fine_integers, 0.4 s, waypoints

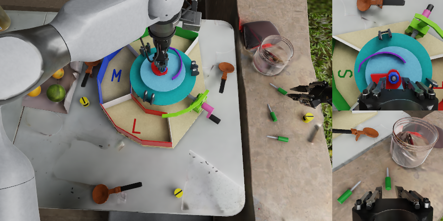R 541 -429 42, 42 48 -77, 76 -65 1, 28. L 567 1 142, 0 1 -100, -100 6 0, 33. Camera 122 -27 896, 37 1 -93, 4 -100 0
54113,-42869,4229,-24755,-11405,-8861,2763,56737,122,14235,-21450,22878,36,3338

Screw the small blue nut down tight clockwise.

54128,-42838,4247,-24769,-11380,-8858,2668,56641,32,14147,-20090,24151,-3,0
